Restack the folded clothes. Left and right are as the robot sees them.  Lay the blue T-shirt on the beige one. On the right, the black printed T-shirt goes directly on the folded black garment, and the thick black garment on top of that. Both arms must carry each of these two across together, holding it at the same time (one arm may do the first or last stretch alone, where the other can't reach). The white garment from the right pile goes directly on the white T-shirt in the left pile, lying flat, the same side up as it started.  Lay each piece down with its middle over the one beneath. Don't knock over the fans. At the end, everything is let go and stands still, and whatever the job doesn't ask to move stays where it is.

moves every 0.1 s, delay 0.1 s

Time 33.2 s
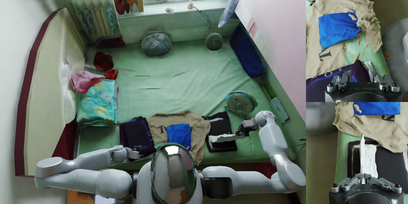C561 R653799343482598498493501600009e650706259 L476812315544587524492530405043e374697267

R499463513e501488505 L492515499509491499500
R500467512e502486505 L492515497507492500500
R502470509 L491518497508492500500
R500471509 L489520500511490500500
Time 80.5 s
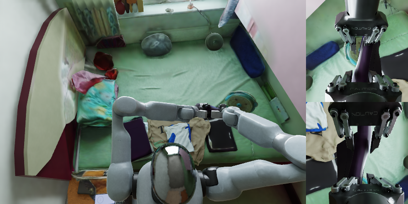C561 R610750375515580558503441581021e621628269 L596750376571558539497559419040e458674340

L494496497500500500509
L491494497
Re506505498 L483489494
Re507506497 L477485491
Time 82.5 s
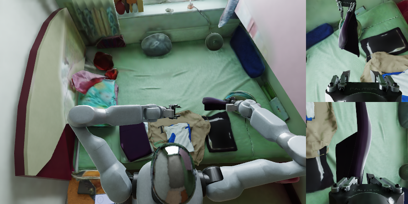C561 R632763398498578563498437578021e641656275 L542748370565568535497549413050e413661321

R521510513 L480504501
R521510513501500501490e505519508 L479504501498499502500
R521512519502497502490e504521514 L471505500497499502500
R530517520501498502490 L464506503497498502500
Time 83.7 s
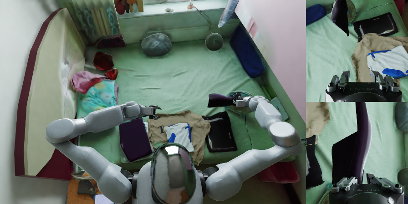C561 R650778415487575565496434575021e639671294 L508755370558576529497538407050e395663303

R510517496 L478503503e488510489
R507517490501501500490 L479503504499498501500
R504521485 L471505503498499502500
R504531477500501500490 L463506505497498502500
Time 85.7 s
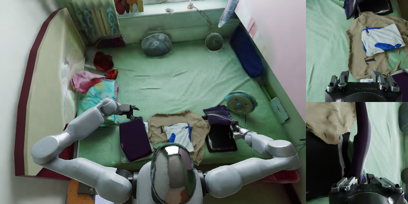C561 R654818380486562577497422563021e647691283 L470762372551583523501526404054e381672285

R504519478502500500490
R504521475505500500490
R505531464503501499490
R505521475
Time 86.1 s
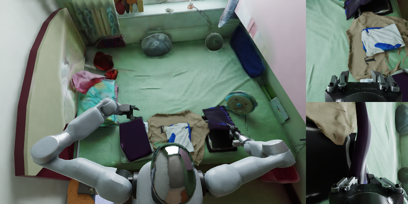C561 R654825372485557581497418557021e646698286 L470762372551583523501526404054e381672285

R504519477502500499490e498520500
R505520476506500499490e495530502
R506530464505500499490
R506521475
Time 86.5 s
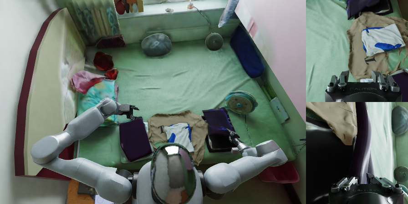C561 R654832365485551585498414552021e644706288 L470762372551583523501527404054e381672285

R506520476502500499490
R506518477506500499490
R505525470504500499490
R505518477
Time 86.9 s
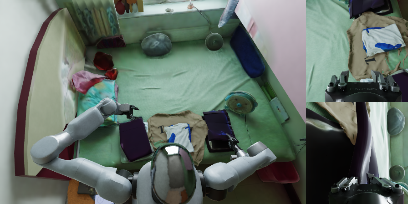C561 R654840356485543589499410543021e640720289 L470762372551583523501527404054e381672285

R505514482501499498490e497518488
R505510485502500499490e497518487
R505511484501500499490
R505509487501500499490
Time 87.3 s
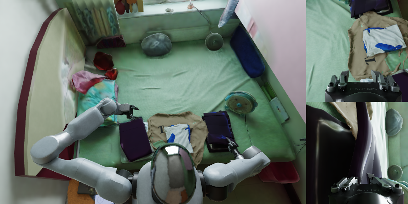C561 R655845351485540590499408540021e637729287 L470762372551583523501527404054e381672285

R505507489
R505506490500499498490
R505505491
R504506491500500499490e501507487
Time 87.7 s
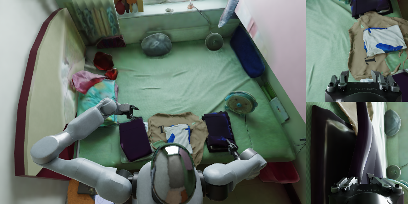C561 R655848347485538591499407538021e635734284 L470762372551583523501527404054e381672285

R504506491e501507486
R505505491500500499490
R505503494
R504501496
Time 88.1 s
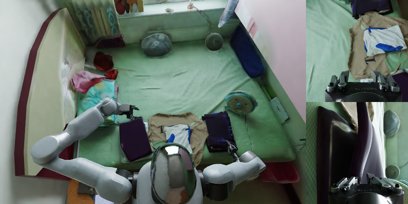C561 R655850346485536592499407537021e635737281 L470762372551583523501527404054e381672285

R504500496
R504501496
R504500496
R504500497
R502500498
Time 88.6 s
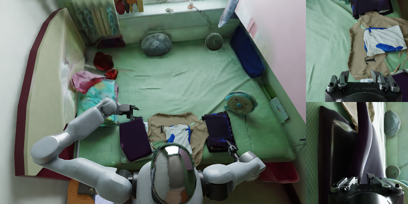C561 R656850345485537592499407537021e635737281 L470762372551583523501527404054e381672285

R501500499
hold
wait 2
R500500500500500500518
R500500500500500500518
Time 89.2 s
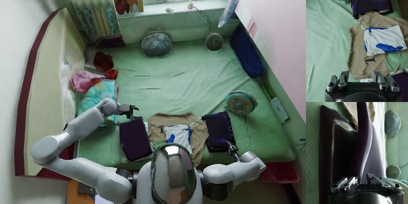C561 R656850345485537592498407537021e635737281 L470762372551583523501527404054e381672285

R500500500500500500528
R500499501501500500517
R501497497501500500509
R501497494e506495492
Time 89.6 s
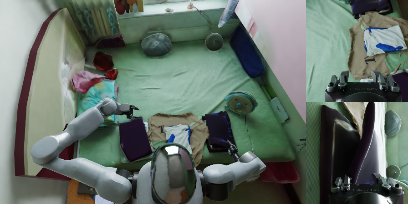C561 R656850344485537592498407537049e635737280 L470762372551583523501527404054e381672285

R502494485e509491487
R504491478
R504488472
R503486470
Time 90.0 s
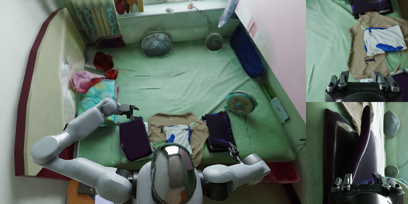C561 R657846338485536592498407536050e638733276 L470762372551583523501527404054e381672285

R503478471499500500512
R502470476499500500512e520462480
R501457484500501501518e522449476
R501449489501502501512
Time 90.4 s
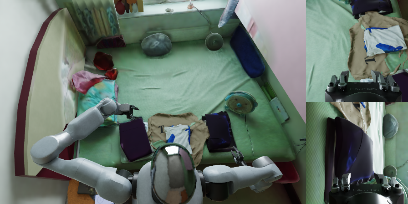C561 R659835327484537591496407537062e645721271 L470762372551583523501527404054e381672285

R494454493499501501506
R489461495497501502500
R479476497493501502491
R471489498489500502491
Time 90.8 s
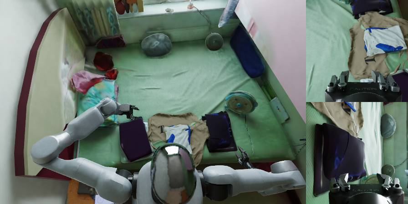C561 R658819322485542589497409542069e650699262 L470762372551583523501527404054e381672285

R463499502487500503485
R463505503487500503490
R470504504491499503494
R472505503491499502489
